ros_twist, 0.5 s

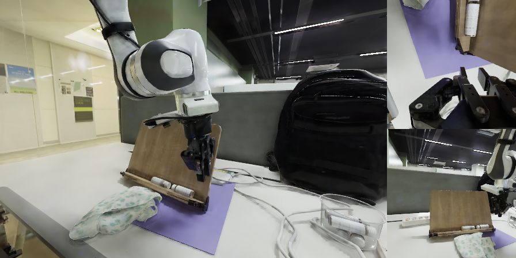R 461 -170 127, 14 -9 -99, 98 -11 15, 27. Camera 84 -326 303, 89 45 -13, 45 -89 2

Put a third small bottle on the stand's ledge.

twist: {linear: {x: 0.014, y: -0.117, z: 0.005}, angular: {x: 0.03, y: 0.03, z: 0.01}}
gripper: {position: 0.027}
